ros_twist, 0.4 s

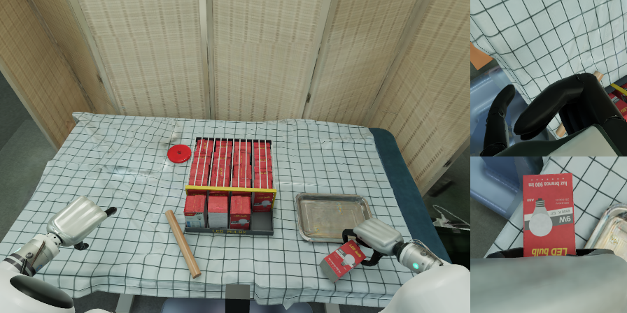R 275 -343 65, -18 36 -92, 87 50 2, 57, tips -13 88 127, -26 137 140, -30 84 91, -39 83 66, -55 82 58. L 281 357 168, 21 -7 -98, 84 -49 22, 88, tips 2 72 139, 14 150 148, 20 81 84, 34 84 73, 49 86 63. Camera -44 12 827, 66 -1 -75, 1 -100 2

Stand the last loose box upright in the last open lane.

right_twist: {linear: {x: 0.000, y: 0.054, z: 0.071}, angular: {x: -0.23, y: -0.60, z: 0.27}}
right_gripper: {position: 0.046}
right_thumb: {thumb_x: 0.000, thumb_y: 0.000, thumb_z: 0.000}
right_index: {index_x: 0.000, index_y: 0.000, index_z: 0.000}
right_middle: {middle_x: 0.000, middle_y: 0.000, middle_z: 0.000}
right_ring: {ring_x: 0.000, ring_y: 0.000, ring_z: 0.000}
right_little: {little_x: 0.000, little_y: 0.000, little_z: 0.000}
left_twist: {linear: {x: 0.000, y: 0.000, z: 0.000}, angular: {x: 0.00, y: 0.00, z: 0.00}}
left_gripper: {position: 0.089}
left_thumb: {thumb_x: 0.000, thumb_y: 0.000, thumb_z: 0.000}
left_index: {index_x: 0.000, index_y: 0.000, index_z: 0.000}
left_middle: {middle_x: 0.000, middle_y: 0.000, middle_z: 0.000}
left_ring: {ring_x: 0.000, ring_y: 0.000, ring_z: 0.000}
left_little: {little_x: 0.000, little_y: 0.000, little_z: 0.000}
